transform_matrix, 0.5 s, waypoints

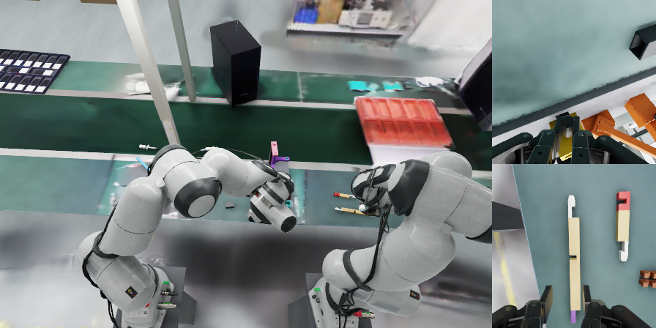R 355 -542 75, 1 1 -100, 99 -15 1, 38. L 442 -31 40, 69 36 -63, -8 90 44, 15. Camera -132 6 1185, 53 0 -85, 4 -100 2
right matrix: 0.153 0.988 0.008 0.355 0.988 -0.153 0.007 -0.542 0.008 0.007 -1.000 0.075; gripper: 0.038
left matrix: -0.722 -0.077 0.688 0.442 0.252 0.896 0.365 -0.031 -0.645 0.437 -0.627 0.040; gripper: 0.015

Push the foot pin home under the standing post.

right matrix: 0.133 0.991 0.003 0.363 0.991 -0.133 0.001 -0.549 0.002 0.003 -1.000 0.070
left gripper: 0.000
